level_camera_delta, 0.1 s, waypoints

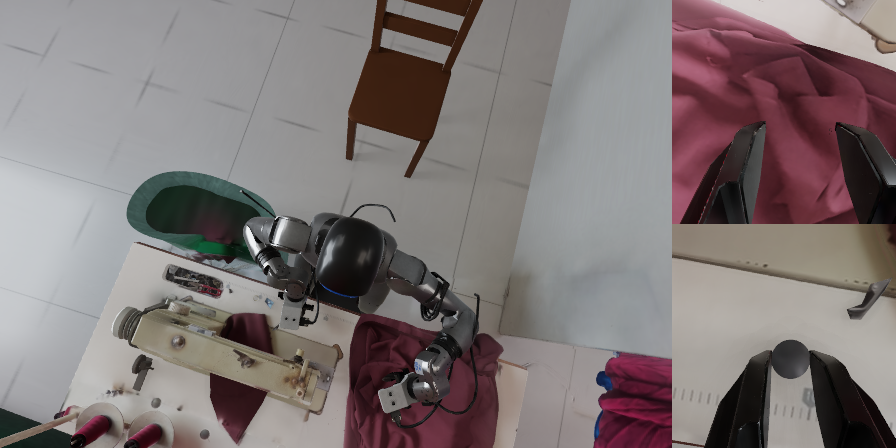R -114 1183 9, -7 85 -52, -99 0 14, 20. L 131 1088 -170, -50 86 -15, -30 -1 96, 40. Camera 1201, 0 97 23, 100 0 0

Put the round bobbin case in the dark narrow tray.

R486480506500500500480 L499500500500500501501
